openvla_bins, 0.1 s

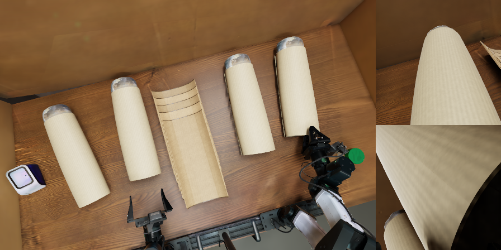R 480 33 929, -9 -85 52, 7 52 85, 60. L -144 250 818, -21 -95 21, 94 -15 29, 103. Camera 1034, 0 -16 -99

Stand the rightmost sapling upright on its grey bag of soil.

127 123 123 133 126 128 89 128 128 128 128 128 128 255
